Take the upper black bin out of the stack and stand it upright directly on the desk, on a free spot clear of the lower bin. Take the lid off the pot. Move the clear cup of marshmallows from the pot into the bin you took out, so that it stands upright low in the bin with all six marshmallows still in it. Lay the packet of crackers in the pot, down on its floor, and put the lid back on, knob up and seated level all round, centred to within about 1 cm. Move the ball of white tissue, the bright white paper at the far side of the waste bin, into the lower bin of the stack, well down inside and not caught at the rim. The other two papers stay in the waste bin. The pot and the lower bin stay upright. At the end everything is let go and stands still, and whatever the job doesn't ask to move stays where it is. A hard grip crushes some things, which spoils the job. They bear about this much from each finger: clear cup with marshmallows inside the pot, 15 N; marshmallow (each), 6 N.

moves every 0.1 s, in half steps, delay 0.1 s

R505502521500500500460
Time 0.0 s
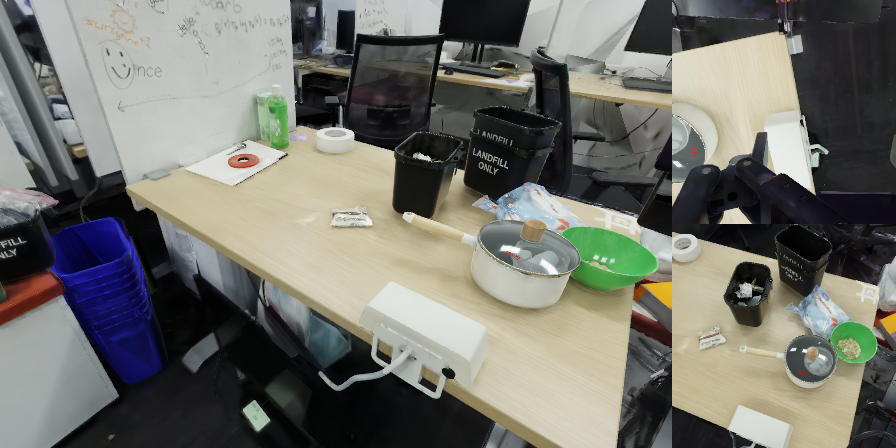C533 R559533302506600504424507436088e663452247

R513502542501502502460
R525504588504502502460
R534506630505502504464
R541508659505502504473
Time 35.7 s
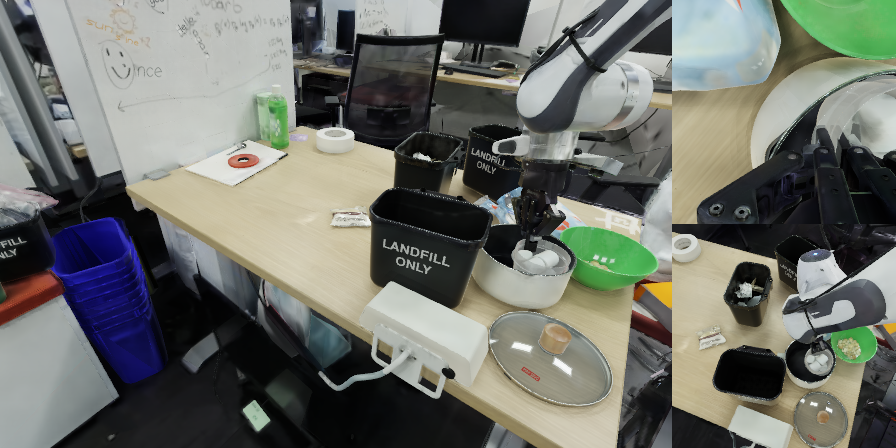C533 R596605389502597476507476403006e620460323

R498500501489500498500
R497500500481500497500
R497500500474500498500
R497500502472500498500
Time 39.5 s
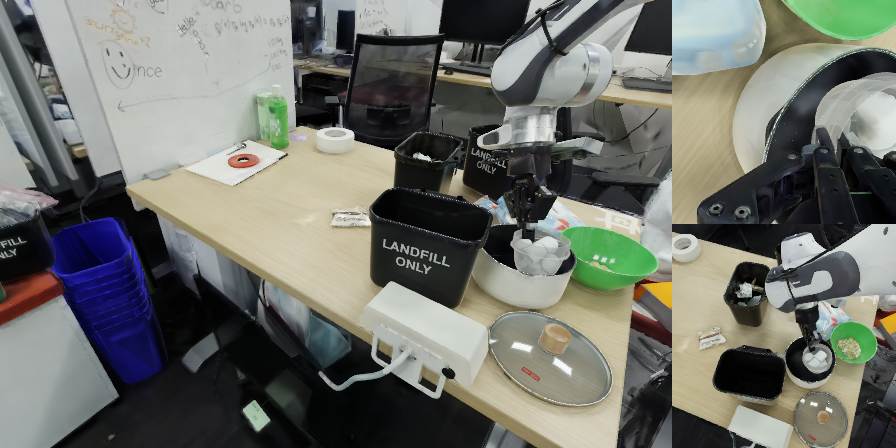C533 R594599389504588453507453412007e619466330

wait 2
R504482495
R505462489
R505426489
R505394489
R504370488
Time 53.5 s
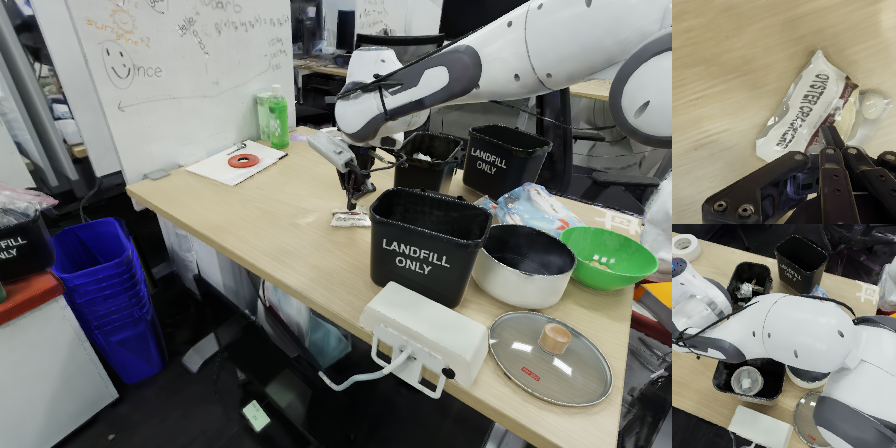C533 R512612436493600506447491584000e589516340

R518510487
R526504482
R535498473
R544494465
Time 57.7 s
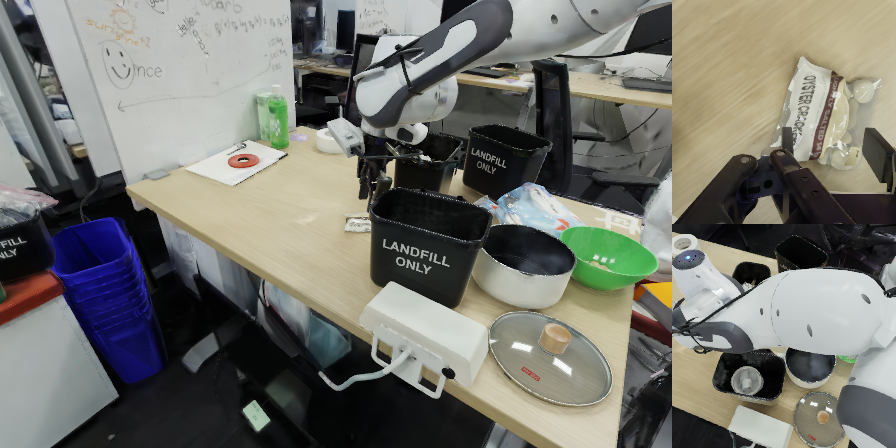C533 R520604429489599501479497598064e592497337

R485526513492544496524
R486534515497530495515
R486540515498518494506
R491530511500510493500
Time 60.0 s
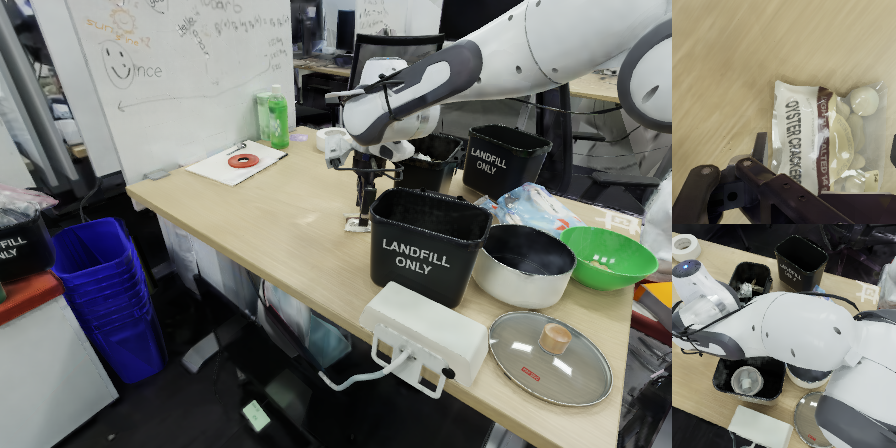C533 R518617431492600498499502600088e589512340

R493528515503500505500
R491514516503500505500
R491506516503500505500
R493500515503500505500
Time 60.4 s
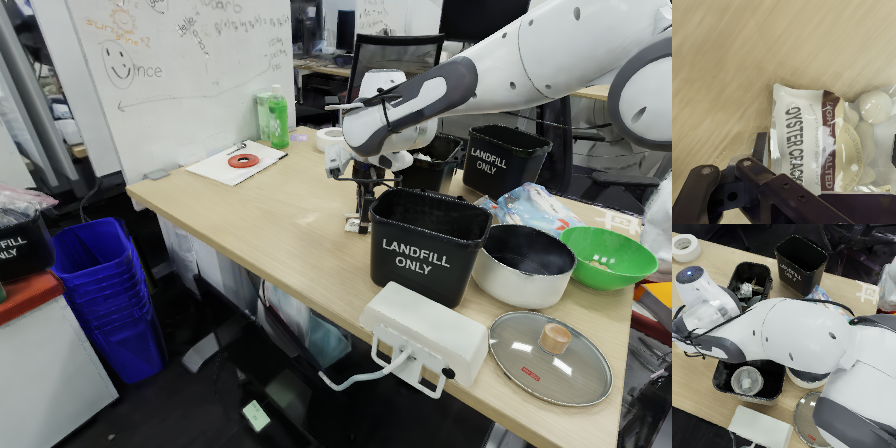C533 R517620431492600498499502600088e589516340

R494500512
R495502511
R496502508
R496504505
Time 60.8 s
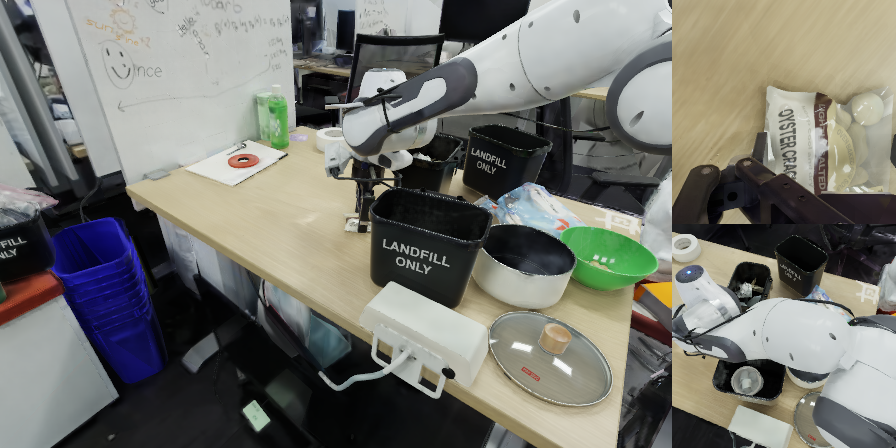C533 R517620433491600499499501600088e589517340

R494502502
R496502501
hold
hold
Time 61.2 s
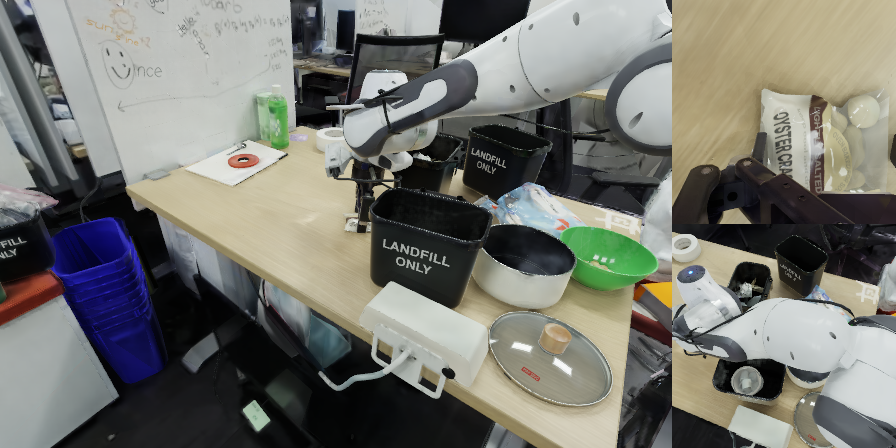C533 R517621433490599499500501600088e589517340

hold
hold
hold
R502500499502498499460
R502500499502498499460
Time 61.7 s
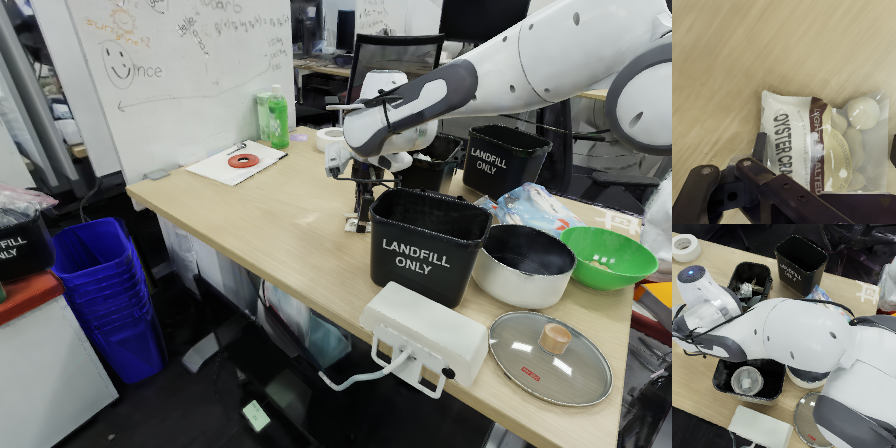C533 R516620433489599499499501600086e589517340

R503500498500500500460
R507504493499500498460
R507504493499500498460
R507504493499500498460
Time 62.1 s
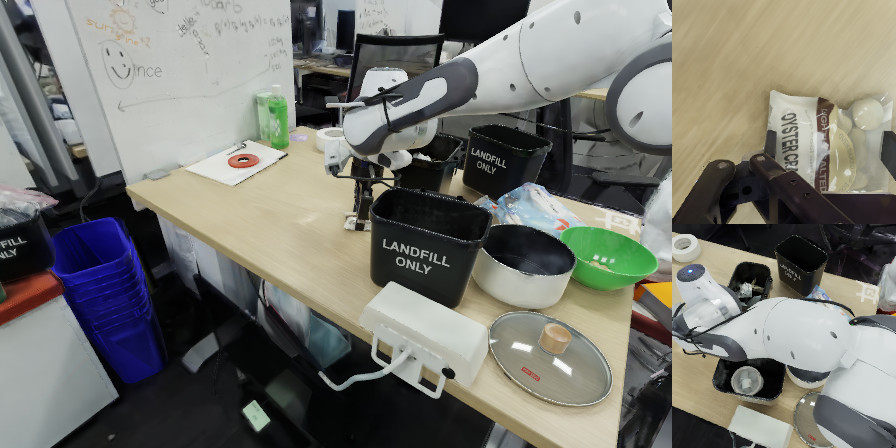C533 R516620434489599500500500600076e589517340

R507504493
R507504493
R507504493
R506504491
R511480488
R513454484
R513416484
R508378487
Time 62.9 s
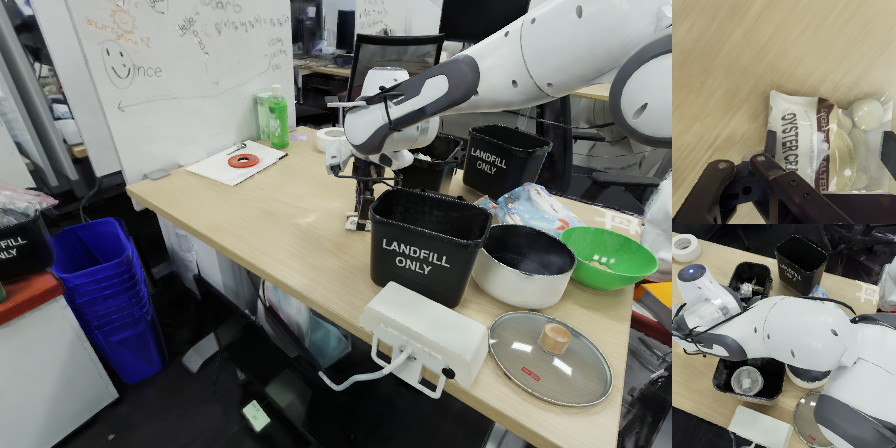C533 R517618433489599500500500600076e590513340

R505352489
R507342485
R511344480497498495490
R513348481495498493490
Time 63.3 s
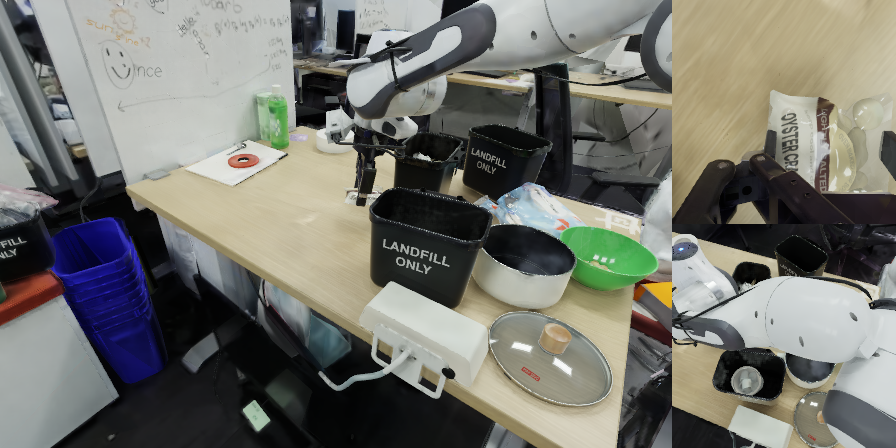C533 R516597434486599501500499600076e591501338

R526356477495498493490
R536360475497500492490
R575386460497474492490
R608406444499448491490
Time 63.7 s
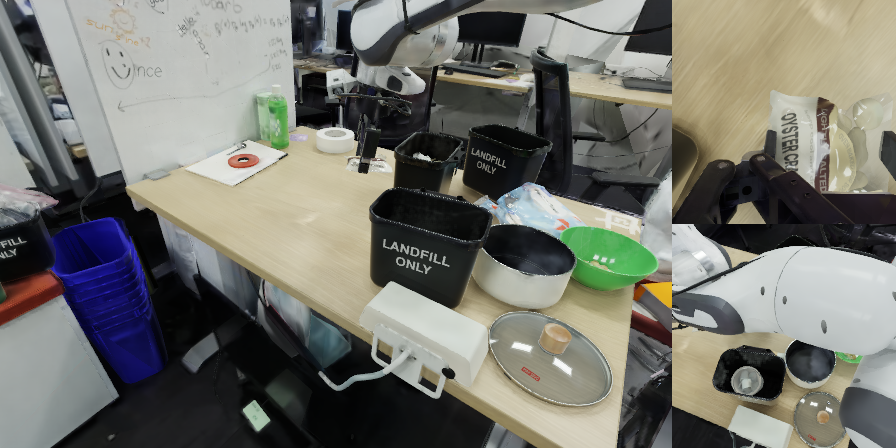C533 R517578432486599500496499600076e595489335

R646436422497428492490
R672456404495420493490
R681466388498414497490
R679470380499412498490
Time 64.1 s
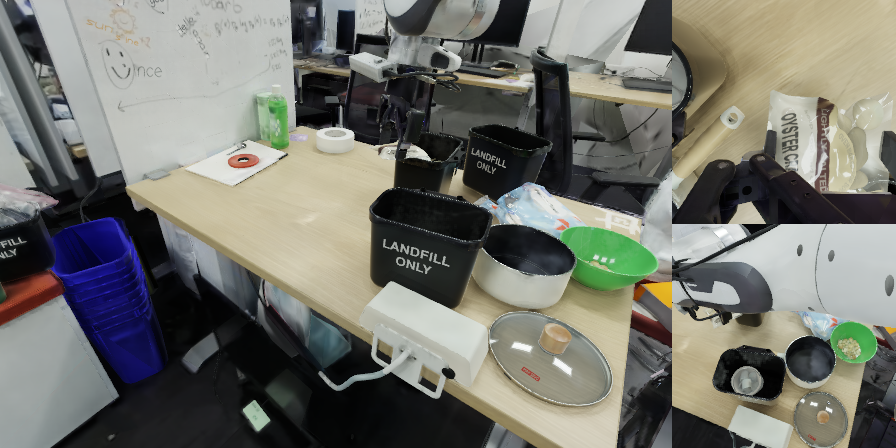C533 R537572424490599494459501591076e604473328

R672472370500412500490
R666470364501412502490
R660468362504412502490
R657468361504412502490
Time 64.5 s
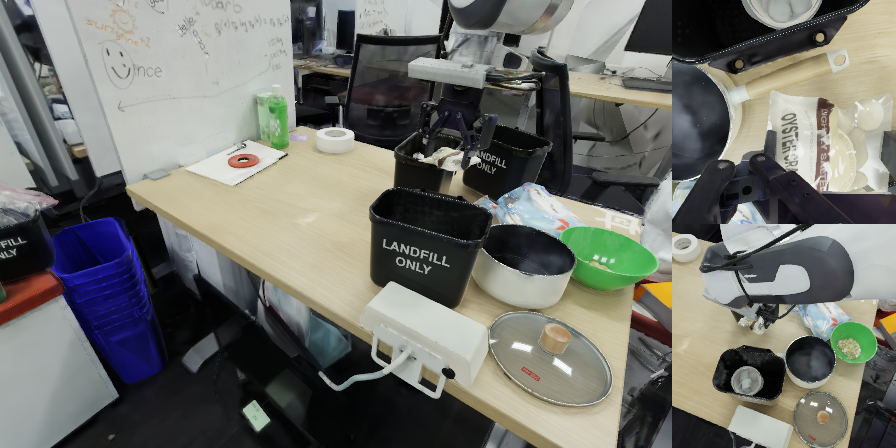C533 R561571407493599487423502564076e616458317

R651470363504412502490
R645472365506412501490
R622496388507426503490
R601518410507440503490
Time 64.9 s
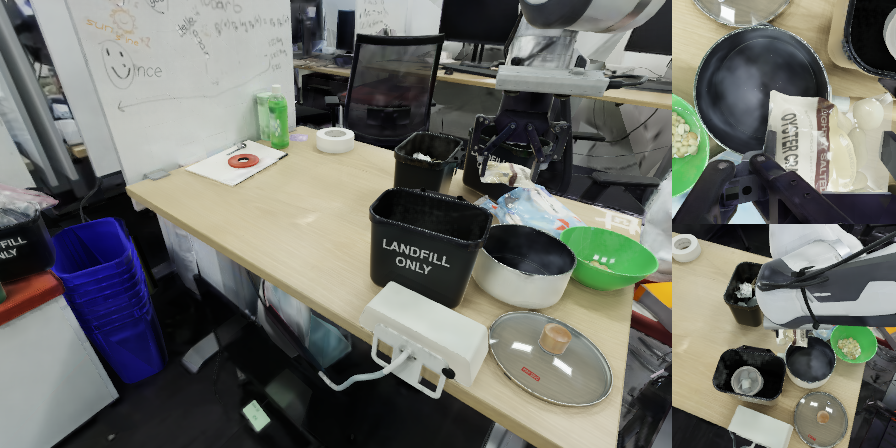C533 R581571387497599484403501524076e626448303

R567556446506462501490
R542586473507480500490
R522598497506490498490
R511600512504496499490
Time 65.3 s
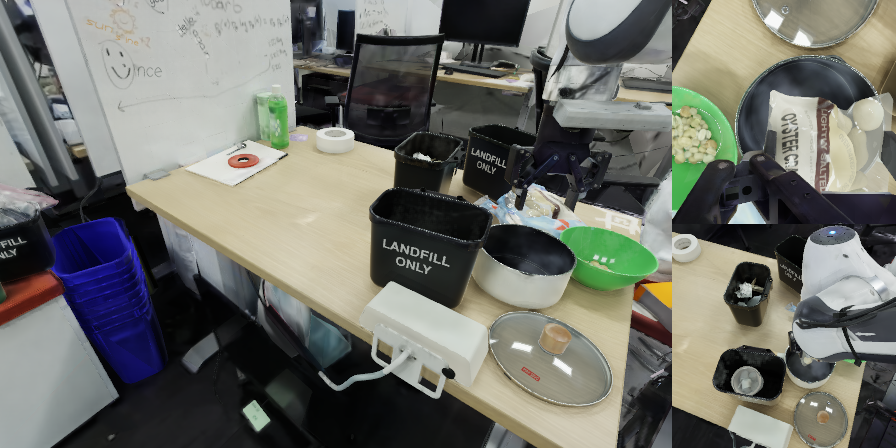C533 R590582377499599485400500509076e629447299

R502578523
R496558529
R493530532
R492508530
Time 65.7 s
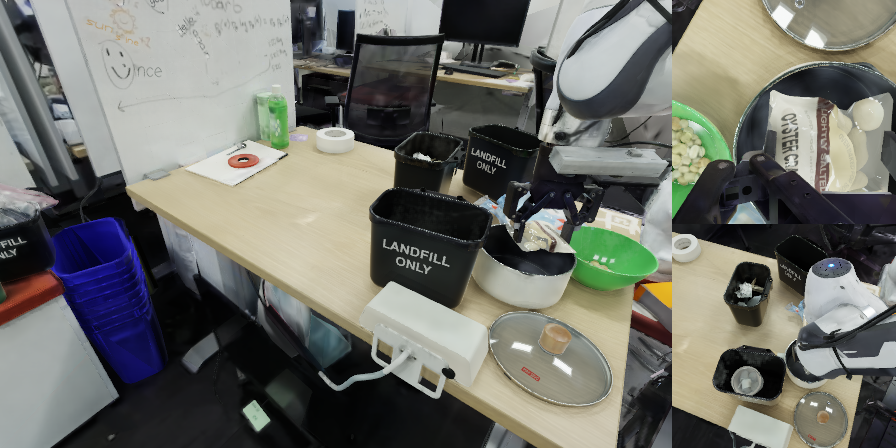C533 R591594376500599485400501507076e626449304

R490494531
R489488530
R489486530
R489486530
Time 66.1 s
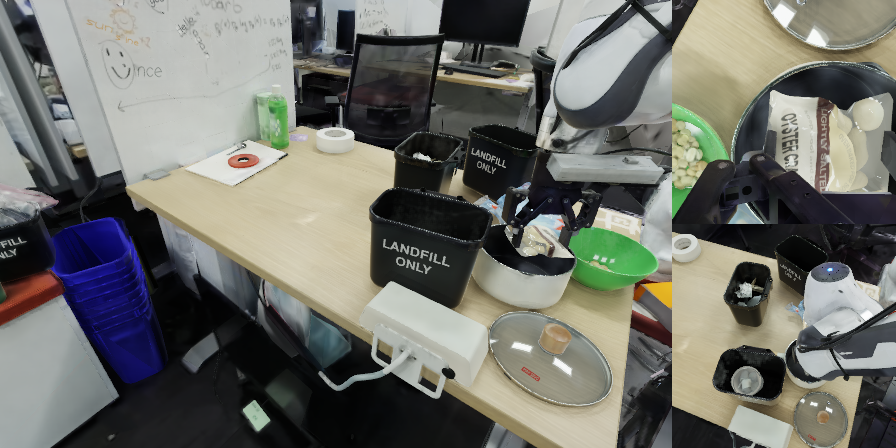C533 R591595376500599485400501507076e626449306

R491488529
R495492521
R498498511
hold
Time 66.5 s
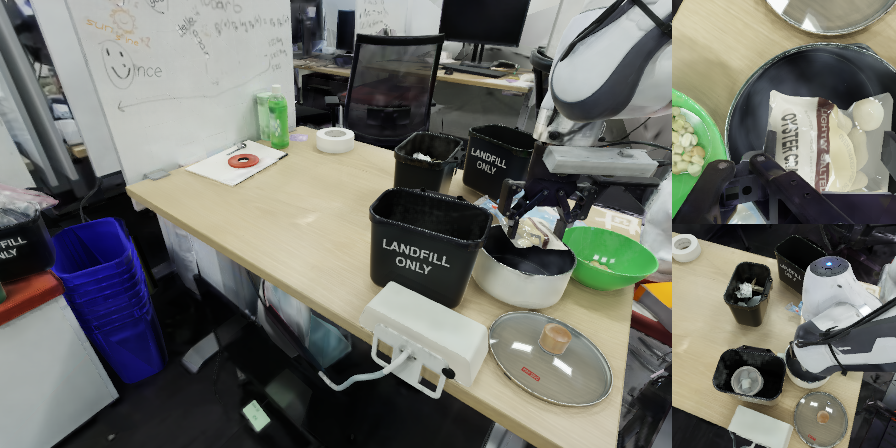C533 R590593380499599488400500508076e626449306

R500504497
R501504494
R501500494
R500498497
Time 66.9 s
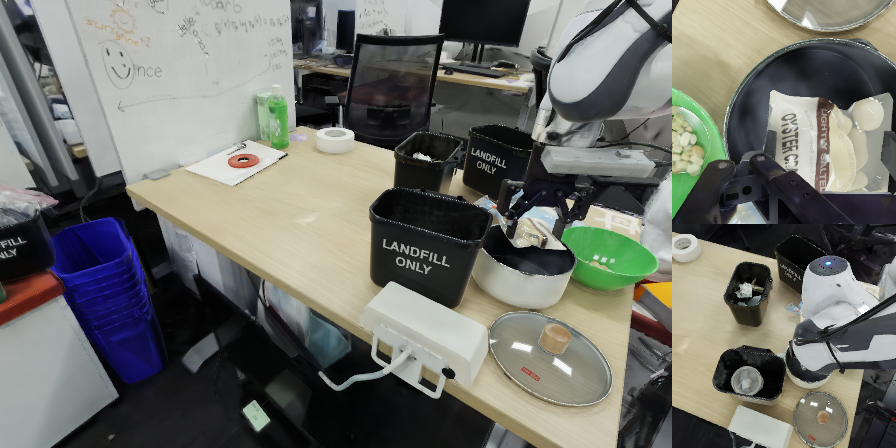C533 R590594380499599487400500508076e625450307

R500496497
R500496497
hold
hold
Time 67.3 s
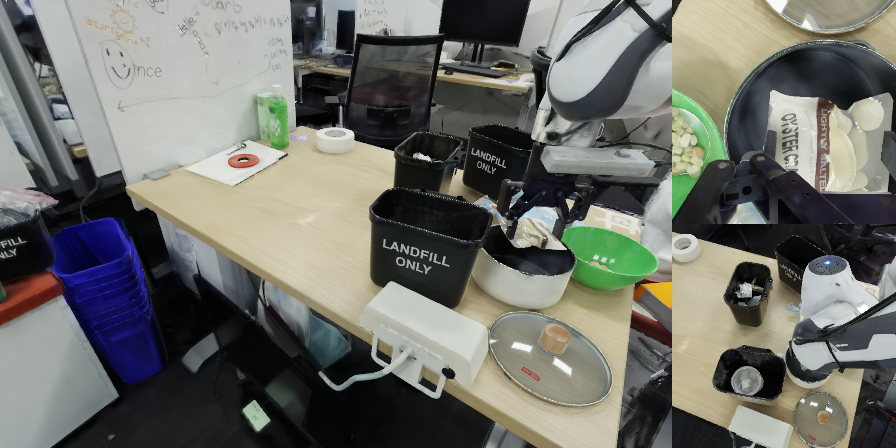C533 R590594380499599486400500508076e625450307

hold
R500520500
R498542501
R498568501
R498590504
R496592508
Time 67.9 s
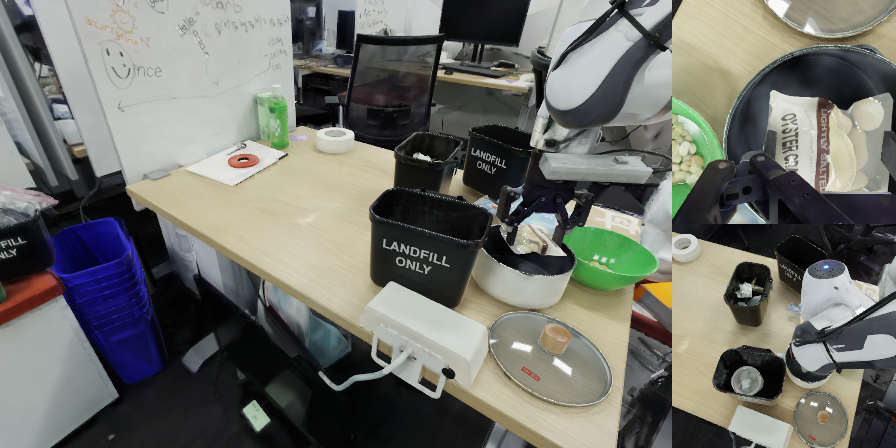C533 R590599379499599485400501509076e624452310

R494586509
R494570512
R490556514
R490546514506498501490
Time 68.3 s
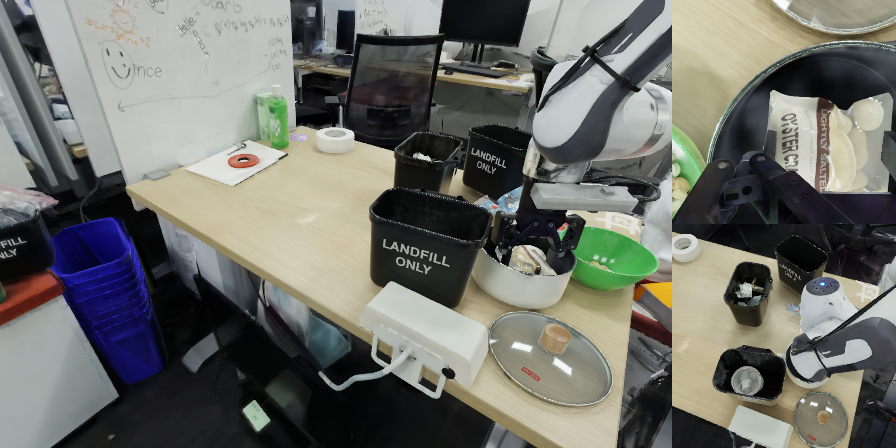C533 R591610378500599484400501509076e621456317

R492540513506498501490
R492530513506498501490
R492520510507498503490
R492512510507498503514
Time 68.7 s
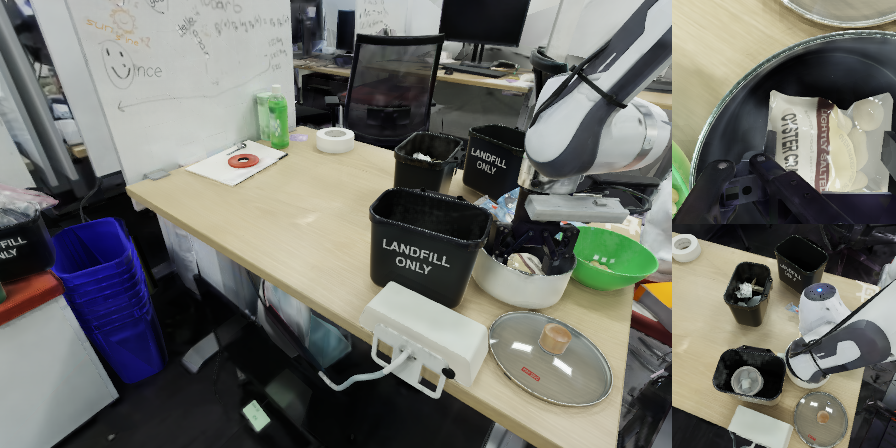C533 R591614379500599484400502509076e619458320

R492508510507498503509
R494508509507498503509
R494508509507498503500
R496508505
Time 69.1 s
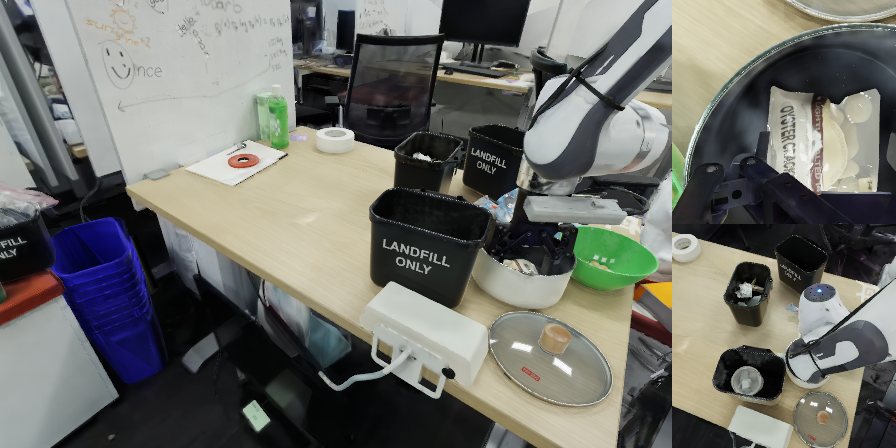C533 R590614380499599486400501508084e619459321

R500506500
R500504497
R502502496
R502498496
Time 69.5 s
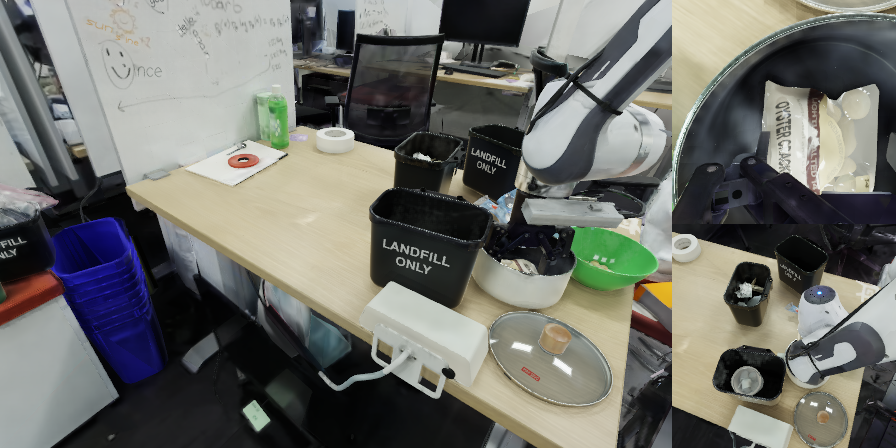C533 R589615380499599487400500508084e619459321

R502498496
R502498496
R502496496
R500496497
R502496499
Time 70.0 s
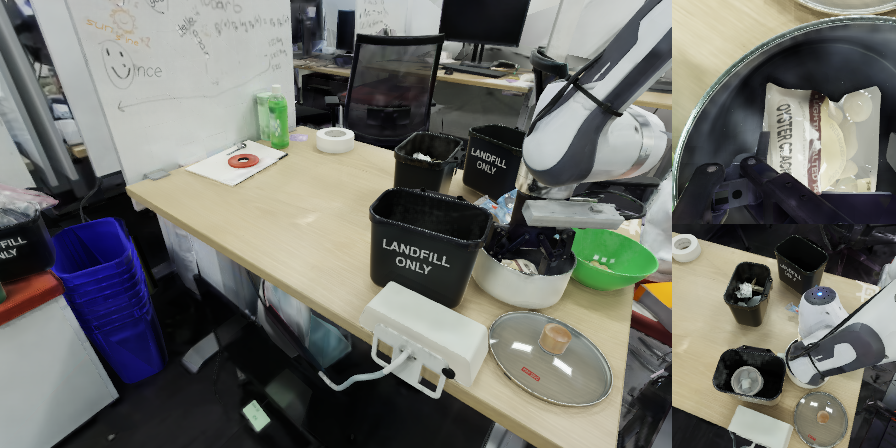C533 R590615380499599487400500508084e619459321

R502496499
R502496499
R502496499
R500496500
R500496500
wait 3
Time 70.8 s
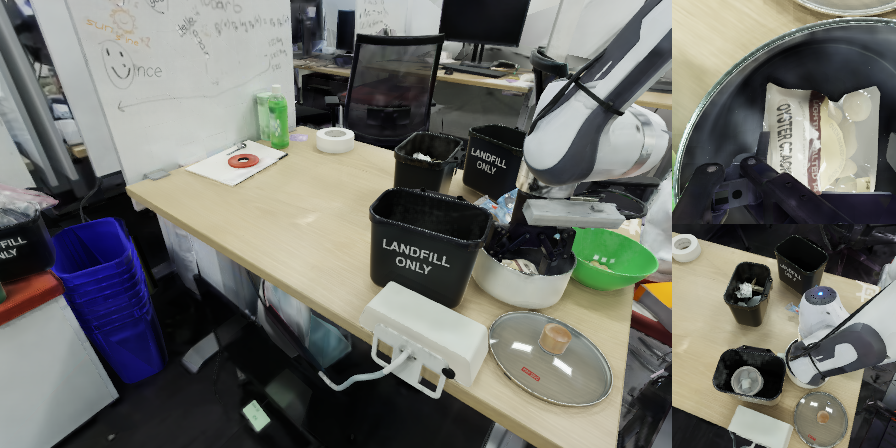C533 R590615380499599487400500508084e619459320

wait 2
R502476496
R505452489
R505408489
R506372488
R506348477
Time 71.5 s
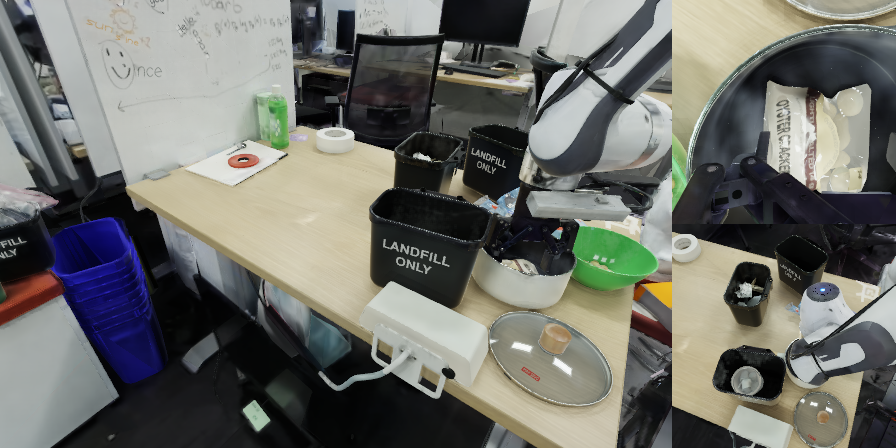C533 R589607380498599488400499507084e622455314

R508338465
R504370422502480496475
R497406385509458496475
R490450343514442495478
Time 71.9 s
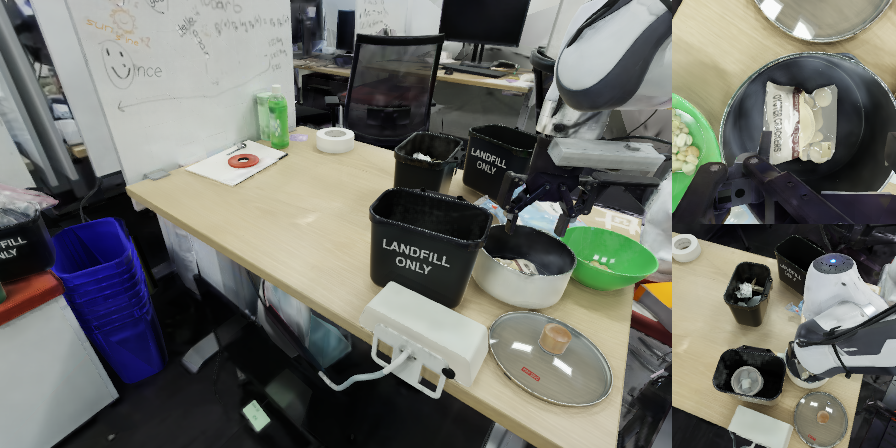C533 R588586374497599489400497500072e628447298

R488478318515434497487
R489498327519430499500
R492510342523428501500
R498532382518448502500
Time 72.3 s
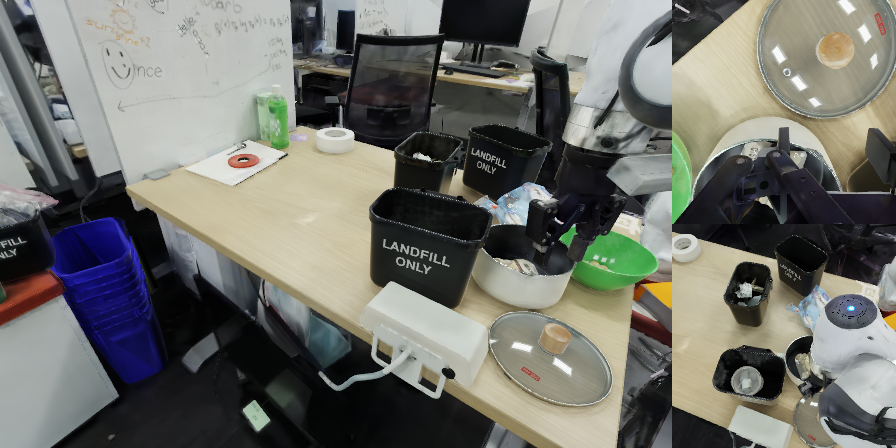C533 R584586348500600494406498467059e634443281

R498552413513468501500
R500556454507484500500
R495554482503492500500
R489538498
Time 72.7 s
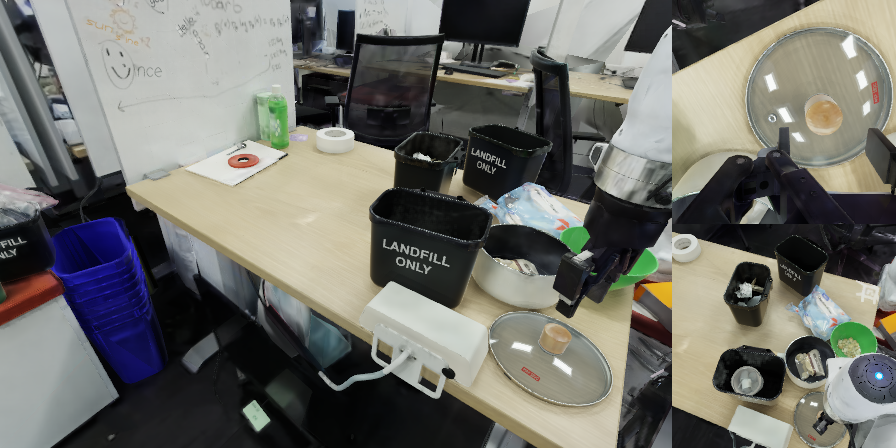C533 R586592337500600500411500455059e636443275

R483524504
R482514505
R483508507
R481504508
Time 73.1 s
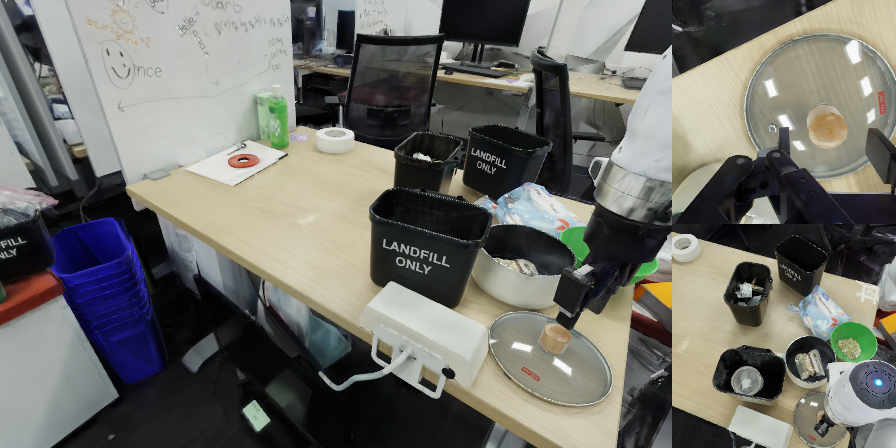C533 R586595336500600500411500455059e634443278

R481504508
R483504507
R485502506
R492502506
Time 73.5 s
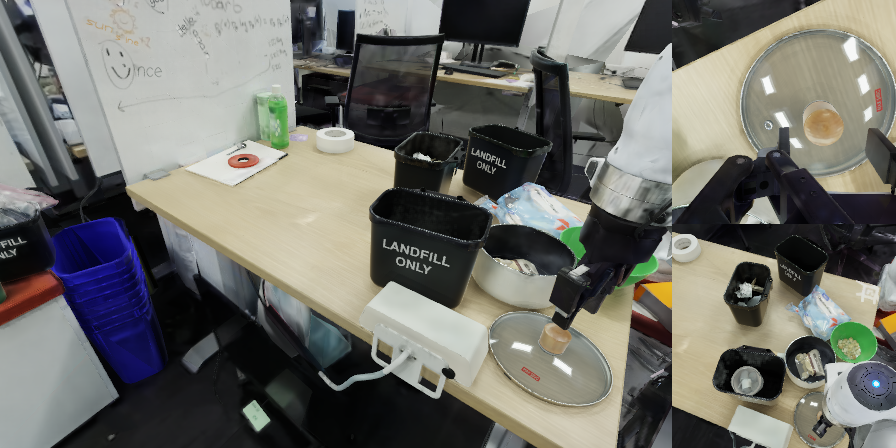C533 R584595337500600500412500453059e634443279

R498502504
hold
hold
hold
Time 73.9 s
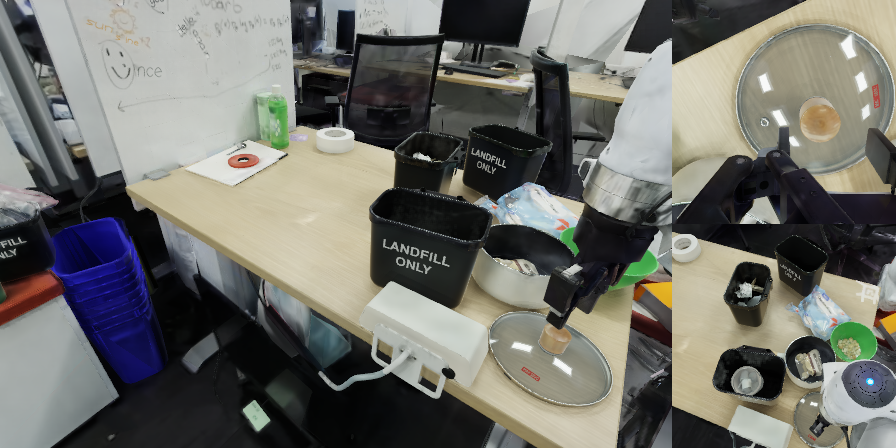C533 R584596337500600499411499454059e633443280

hold
hold
hold
hold
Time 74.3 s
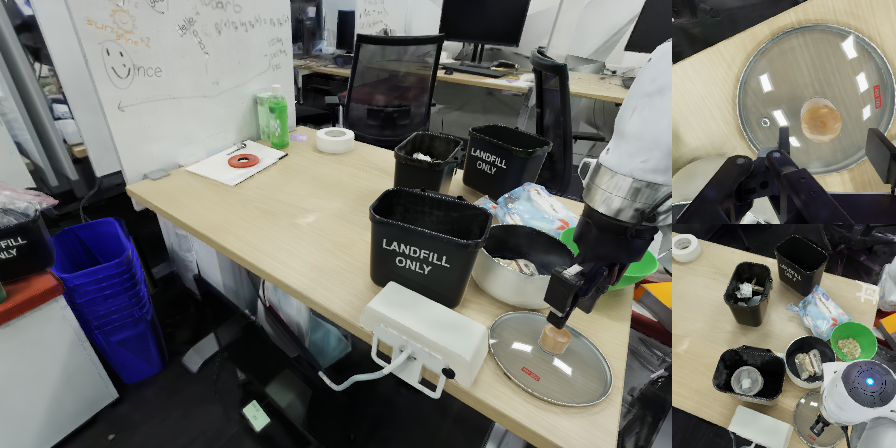C533 R584596338500600499412500453059e633443280

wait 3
R499516498
R497536500
R496556498
R499574496
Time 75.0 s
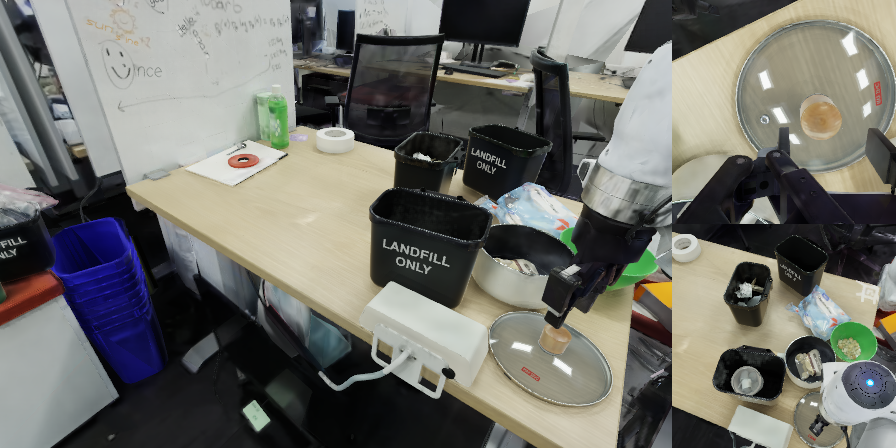C533 R583598338499600501411500454059e631444283

R498574494
R499566496
R499546498
R497528502
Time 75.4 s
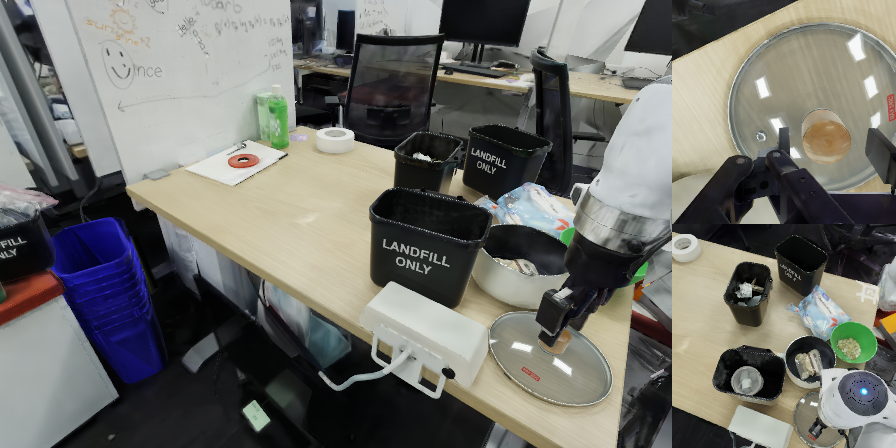C533 R584606337500600500411500453059e625445291

R496514505
R496508508
R497506507
R500504503
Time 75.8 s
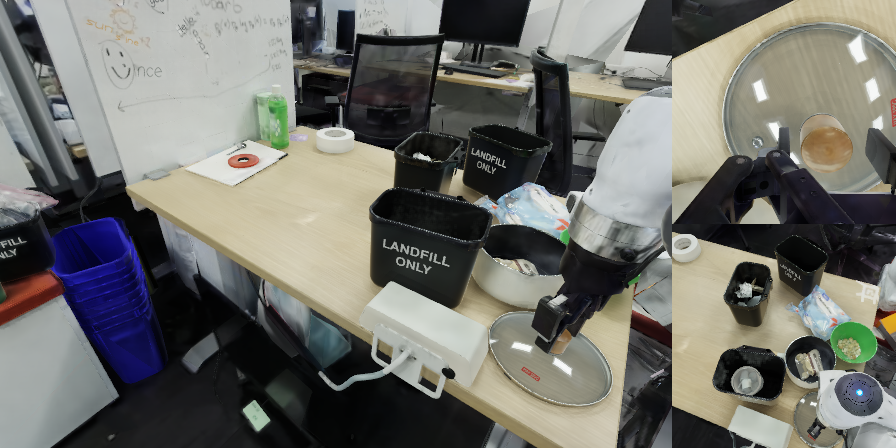C533 R583608337500600500411500454059e623446294

R503504500
hold
hold
hold
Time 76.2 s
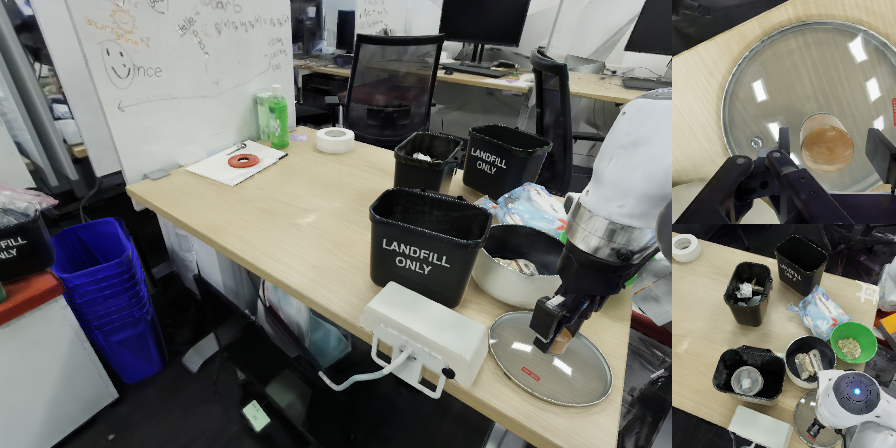C533 R583608337500600499411500454059e622447295

hold
hold
hold
R499498498500500500460
R499498498500500500460
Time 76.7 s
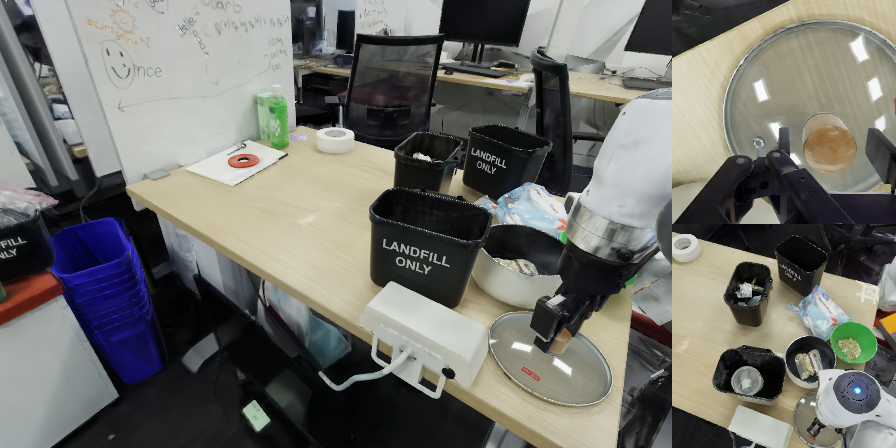C533 R583608338500600500411500454057e622447295

R499498498500500500460
R499498498500500500460
R499498498500500500462
R499498498500500500463
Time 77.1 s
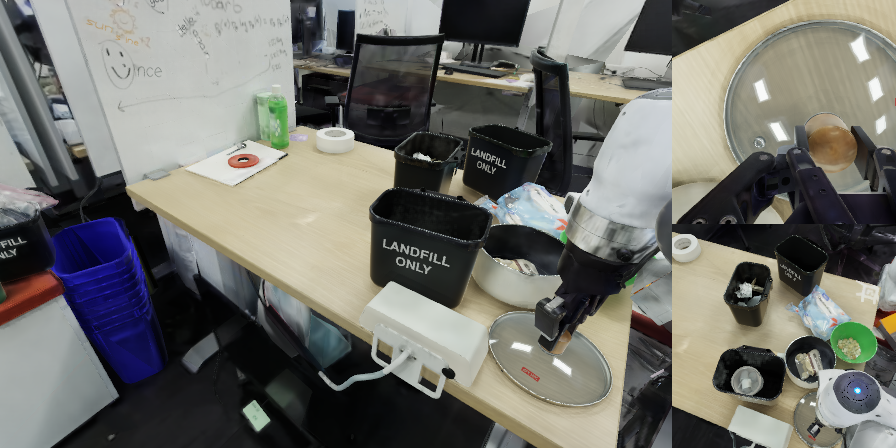C533 R583608338500600500411500454036e622447295

R499498498500500500463
R499498498500500500463
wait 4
R505472497
R508446494
R509408491
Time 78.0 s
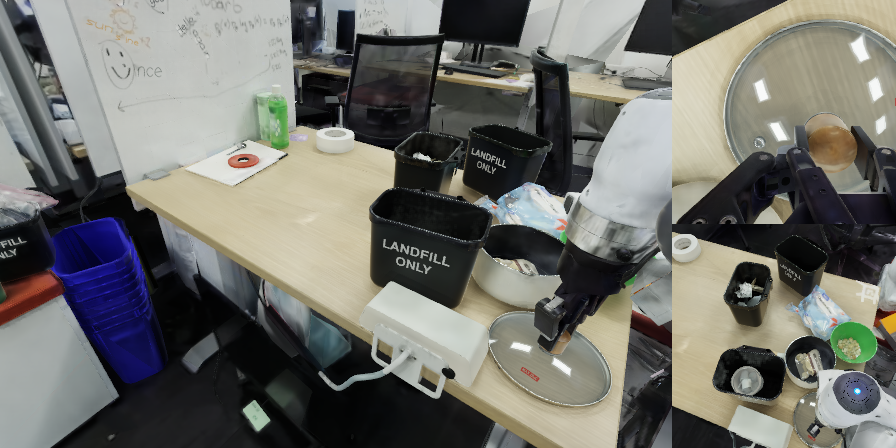C533 R583607338500600500411500454036e625446291

R509374491
R516356501
R524348510
R550368551
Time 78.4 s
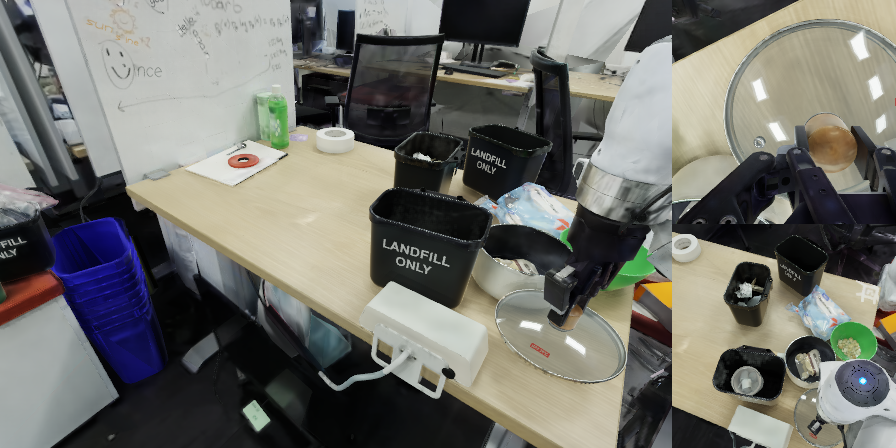C533 R584591339502600500411501455036e634443278

R571390587
R573420629
R566442657
R524462666494494499490
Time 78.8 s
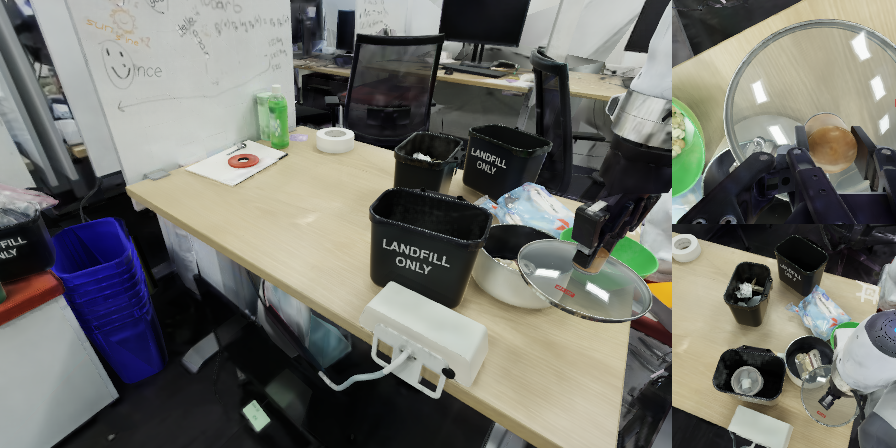C533 R594576354499600503410501456036e642443270

R486476668493494497490
R463508646492494499490
R453536625490494497490
R466556585490494497490
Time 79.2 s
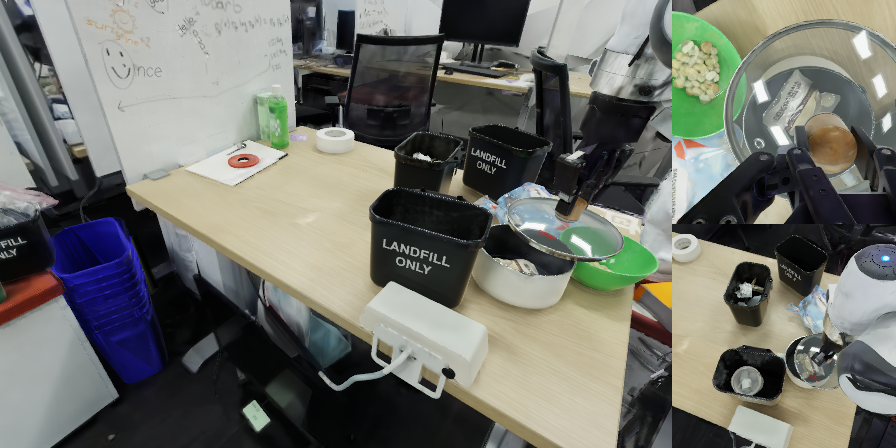C533 R593572375499600504410501456036e637443281

R479562554492494499490
R487546534494494499490
R492526523498494501490
R494510519
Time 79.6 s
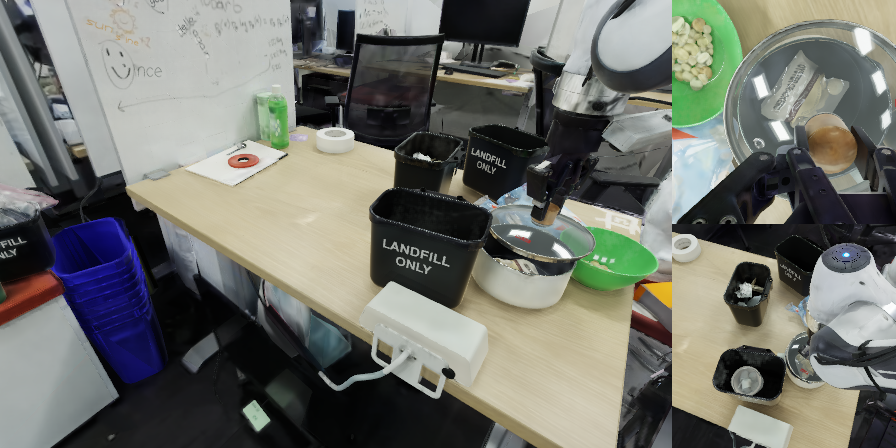C533 R591580380501600500410501456036e631445293

R494500516
R496498515
R496500515
R496500512
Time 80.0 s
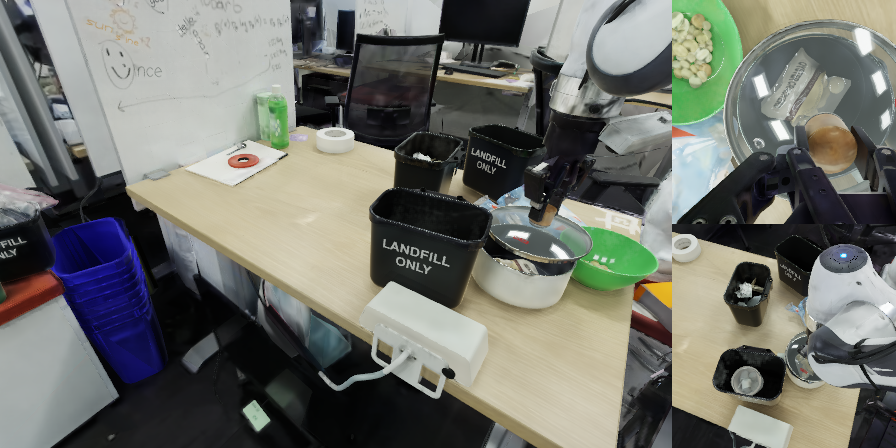C533 R591580381501600500411501455036e631445294

R493504507
R492504503
R492504499
R493502497
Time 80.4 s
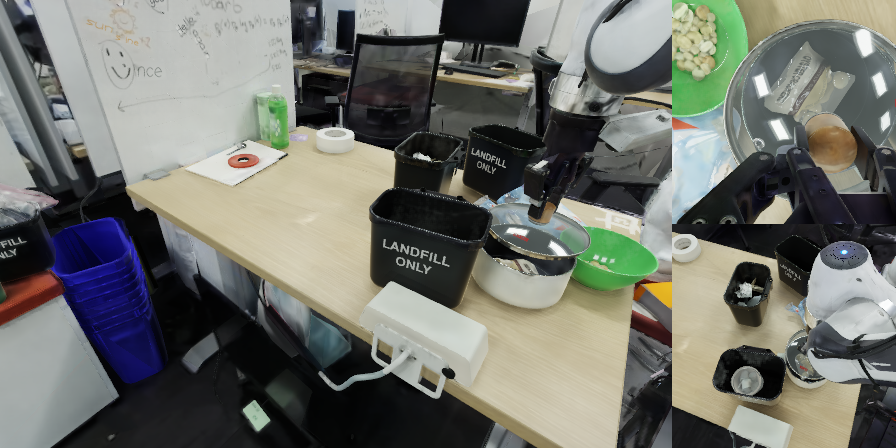C533 R591580382500600500411501454036e631445295

R495500496
hold
hold
hold
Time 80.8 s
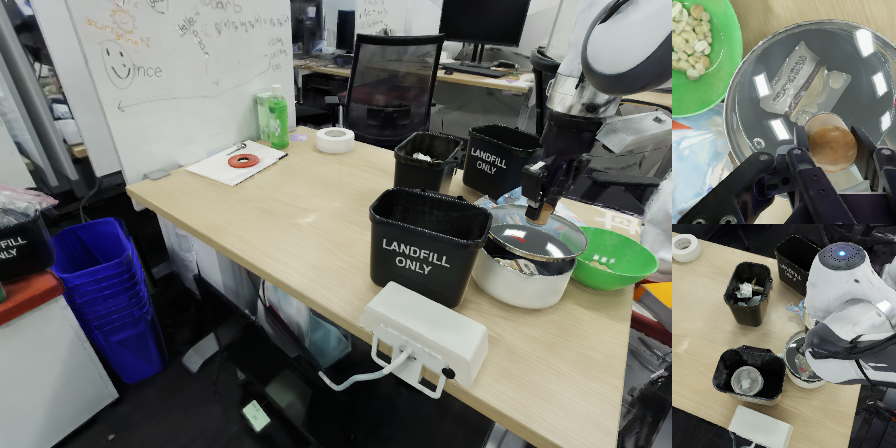C533 R590581382500600500411500454036e630446296

hold
R500516500
R500532503
R500544500
R500552497
R504546495
R503540493
